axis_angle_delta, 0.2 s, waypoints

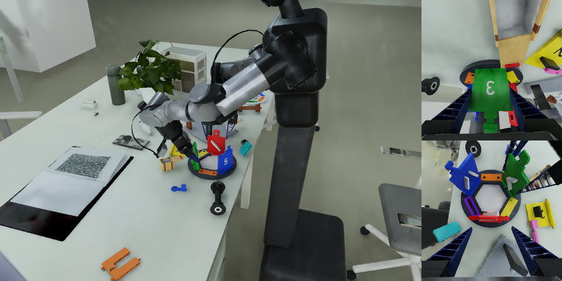R 274 18 83, -4 50 -86, 100 9 1, 92. L 325 156 59, -42 -26 -87, 52 -85 0, 79. Camera -52 1177 834, 25 -80 -54, -96 -29 0

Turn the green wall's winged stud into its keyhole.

right position: 0.0 0.0 0.0; rotation: 0.95 -0.24 0.20 0.1; gripper: 9.3
left position: 0.0 0.2 0.0; gripper: 9.3
